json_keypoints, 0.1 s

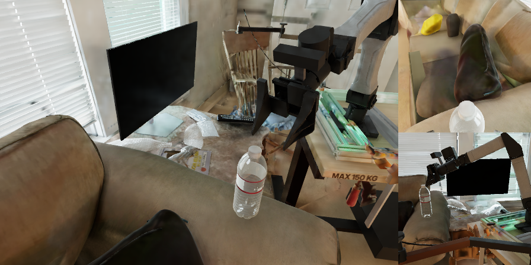R 295 479 351, 43 81 -40, 88 -47 0, 74. Camera 305 924 638, 27 -79 -55, -95 -32 0
{"arm": {"points": [243.0, 382.1, 398.4, 253.7, 501.4, 350.7, 336.4, 456.7, 350.3]}}

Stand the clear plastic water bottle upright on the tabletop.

{"arm": {"points": [252.2, 397.3, 390.8, 262.8, 516.3, 342.4, 345.5, 471.6, 342.0]}}
